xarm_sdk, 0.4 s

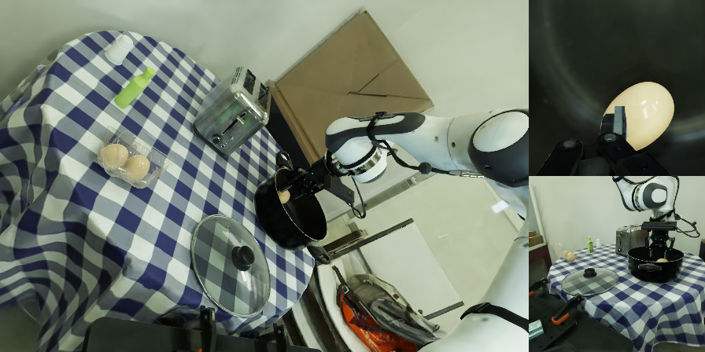R 619 -233 67, 1 1 -100, -6 100 1, 63. Camera 6 495 508, 63 -63 -45, -14 -67 73
arm.set_servo_cartesian([619.1, -233.2, 67.4, 179.5, 0.7, -176.6])
arm.set_gripper_position(614)

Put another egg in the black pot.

arm.set_servo_cartesian([596.4, -164.1, 141.8, 179.4, -3.5, -171.5])
